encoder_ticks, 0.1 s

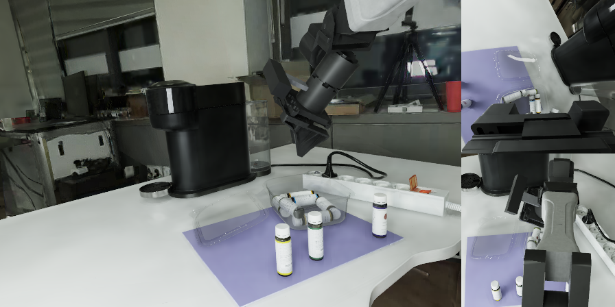R joints -13 130 113 -40 -24 -78, 560 -103 155, 59 28 -76, 79 -39 47, 39. Camera 71 313 294, 87 -45 -22, -47 -88 -9
1896,3523,3338,1592,1776,1164,39

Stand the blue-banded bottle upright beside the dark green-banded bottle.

1908,3609,3414,1625,1850,1141,40
